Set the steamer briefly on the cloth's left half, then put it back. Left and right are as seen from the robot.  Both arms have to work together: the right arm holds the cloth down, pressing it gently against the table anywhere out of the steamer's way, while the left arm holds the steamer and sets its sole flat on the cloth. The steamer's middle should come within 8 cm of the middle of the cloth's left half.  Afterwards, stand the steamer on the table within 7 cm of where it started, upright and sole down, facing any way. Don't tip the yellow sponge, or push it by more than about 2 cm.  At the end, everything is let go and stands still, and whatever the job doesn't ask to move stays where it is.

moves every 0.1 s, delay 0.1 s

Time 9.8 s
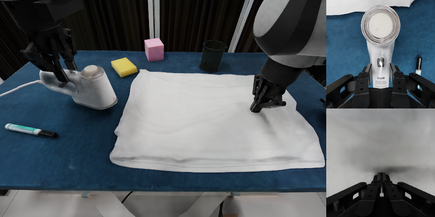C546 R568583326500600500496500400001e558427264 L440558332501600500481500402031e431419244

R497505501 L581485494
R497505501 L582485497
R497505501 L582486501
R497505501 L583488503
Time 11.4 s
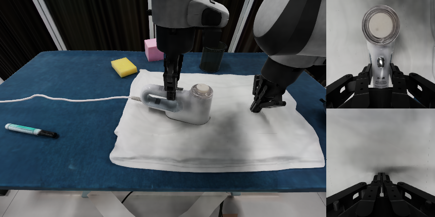C546 R568583326500600500496500400001e558427264 L504566325501600496482497402031e447425260

R497505501 L500489515504500501490
R497505501 L499493513503500501490
R497505501 L498498509
R497505501 L497504504
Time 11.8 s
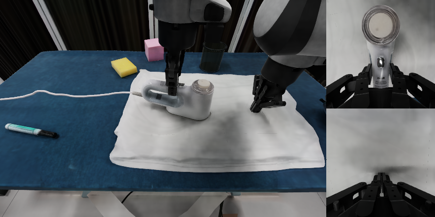C546 R568583326500600500496500400001e558427264 L505564328500600500482500402031e447426261

R497505501 L497509501
R497505501 L497510500
R497505501 L498510501
R497505501 L498507502
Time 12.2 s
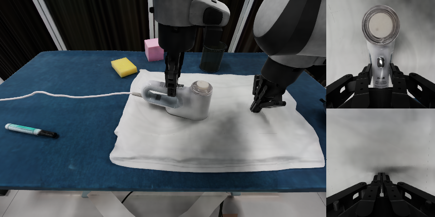C546 R568583326500600500496500400001e558427264 L505565328500600500482499402031e448426262

R497505501 L498506502
R497505501 L498506501
R497505501 L498506501
R497505501 L498506501
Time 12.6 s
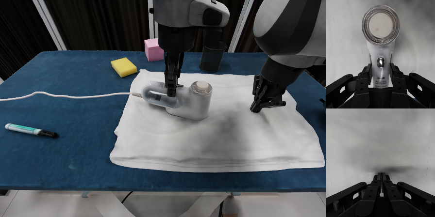C546 R568583326500600500496500400001e558427264 L505566328500600500482500402031e448426262

R497505501 L498506501
R497505501 L498505501
R497505501 L498505501
R497505501 L499505501
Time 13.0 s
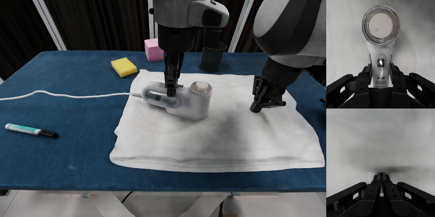C546 R568583326500600500496500400001e558427264 L505566328499600500482500402031e448426262

R497505501 L499505501
R497505501 L499505501
R497505501 L499504501
R497505501 L499504501
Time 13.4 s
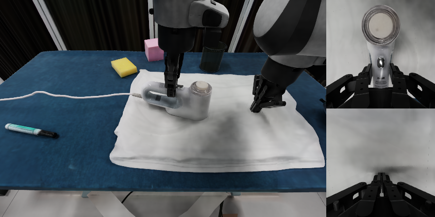C546 R568583326500600500496500400001e558427264 L505566328499600500482500402031e448426262

R497505501 L499504501
R497505501 L499504501
R497505501 L499504501
R497505501 L499504501
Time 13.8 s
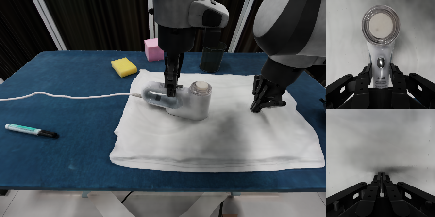C546 R568583326500600500496500400001e558427264 L505566328499600500482500402031e448426262

R497505501 L499504501
R497505501 L499504501
R497505501 L499504501
R497505501 L499504501
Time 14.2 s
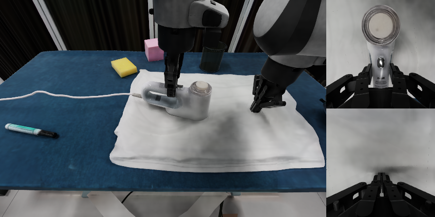C546 R568583326500600500496500400001e558427264 L504566328499600500482500402031e448426262

R497505501 L499504501
R497505501 L499504501
R497505501 L499504501
R497505501 L499504501
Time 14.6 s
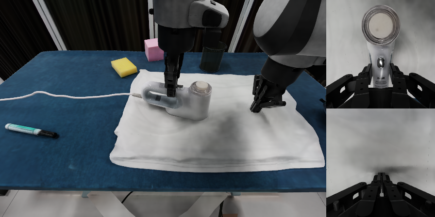C546 R568583326500600500496500400001e558427264 L504566328499600500482500402031e448426262

R497505501 L499504501
R497505501 L499504501
R497505501 L499504501
R497505501 L499504501
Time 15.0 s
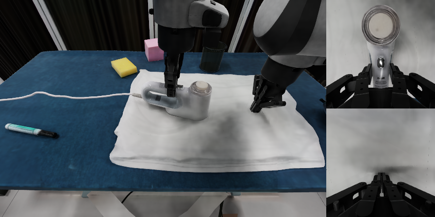C546 R568583326500600500496500400001e558427264 L504566328499600500482500402031e448426262

R497505501 L499500501
R497505501 L499496501
R497505501 L496484501
R497505501 L493472501
R497505501 L475463502
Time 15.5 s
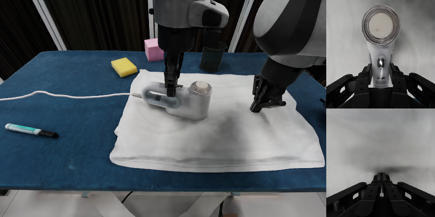C546 R568583326500600500496500400001e558427264 L504566329499600500482500402031e447426262

R497505501 L456456501
R497505501 L434459497
R497505501 L417465492
R497501501 L407473487
